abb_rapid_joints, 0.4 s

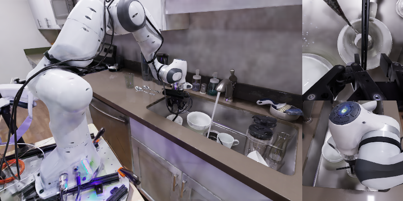R joints 17 40 -10 -107 9 143 -19, 610 81 -57, -7 -2 -100, -39 92 1, 38. Camera -17 -500 467, 52 72 -46, 80 -60 -2
MoveAbsJ [17.1,39.6,-9.6,-106.9,8.8,142.9,-19.5], vmax, fine, tool0;
g_MoveTo 38.2;

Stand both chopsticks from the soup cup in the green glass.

MoveAbsJ [17.4,39.5,-9.9,-106.9,8.4,142.8,-19.1], vmax, fine, tool0;
g_MoveTo 38.4;
